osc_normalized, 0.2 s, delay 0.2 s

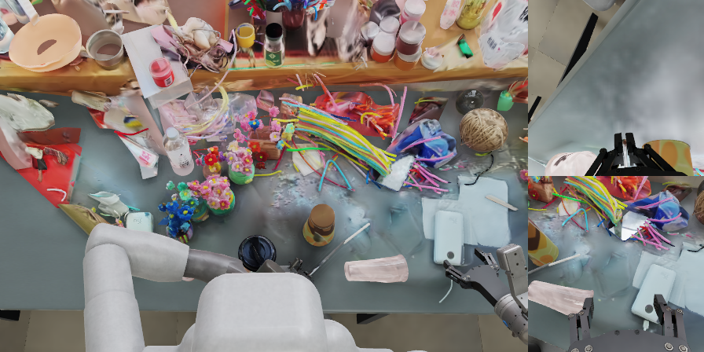R 252 -438 215, 75 30 -59, 36 -93 -3, 72. L 240 -103 35, 18 -41 -89, 73 67 -16, 5. Camera 21 5 1315, 36 0 -93, 1 -100 0

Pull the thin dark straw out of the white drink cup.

[0.000, 0.000, 0.000, 0.000, 0.000, 0.000, -1.00, 0.002, 0.004, -0.035, 0.000, 0.000, 0.000, 0.97]
